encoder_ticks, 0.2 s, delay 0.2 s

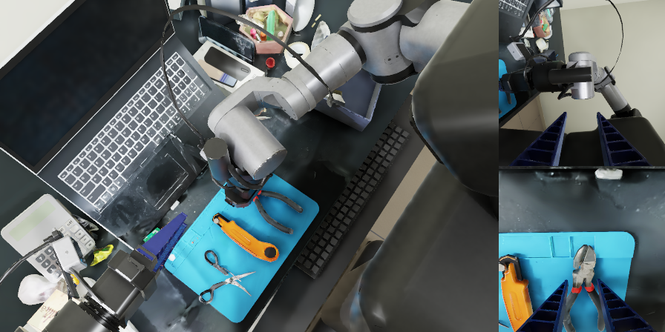R joints -66 -22 72 -83 -61 81 -15, 301 -7 18, 1 0 -100, 1 -100 0, 41. L joints -11 56 3 -96 137 83 86, 309 162 324, 6 -99 -13, -6 -13 99, 43. Camera 149 219 955, 20 -27 -94, -81 -59 0
1303,1803,2868,1104,1356,2973,1877,41,1924,2681,2086,959,3602,2990,3032,43

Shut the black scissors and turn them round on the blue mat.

1270,1762,2830,1013,1318,3039,1915,42,1919,2709,2048,878,3511,2925,2997,96
